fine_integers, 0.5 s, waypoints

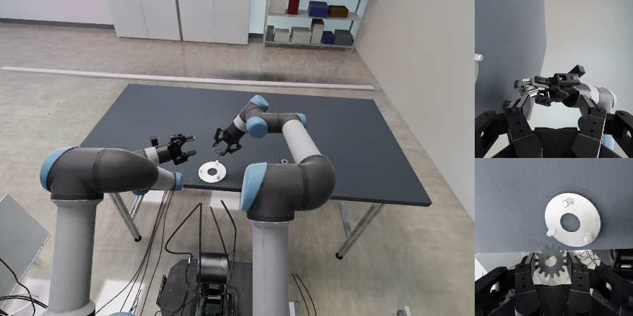R 741 107 159, -15 57 -81, -38 -79 -48, 40. L 695 219 211, 56 -83 -8, 17 2 99, 62. Camera -82 -15 947, 70 3 -71, 8 -100 3
74062,10691,15855,-25055,4445,3522,3954,69534,21855,21145,15434,6036,3330,6161

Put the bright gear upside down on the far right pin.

76772,11901,11344,-27759,-4794,-2705,32,69518,21857,20939,15412,6120,3371,6169
